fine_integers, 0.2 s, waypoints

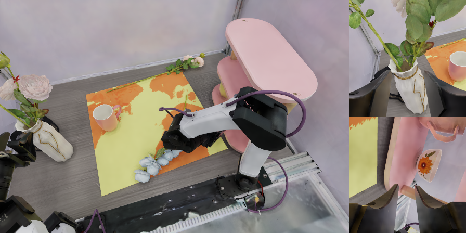R 185 -269 95, 48 -73 -49, 19 -46 87, 27. L 238 343 285, 99 -14 10, -11 -97 -20, 49. Camera -124 -3 736, 55 -15 -82, -28 -96 0
18528,-26883,9545,20456,5114,4056,2662,23783,34253,28466,-20431,3454,-23003,4905

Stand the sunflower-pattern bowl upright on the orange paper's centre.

17631,-29040,10820,19056,5447,3513,2634,23790,34260,28388,-20424,3386,-22990,4996
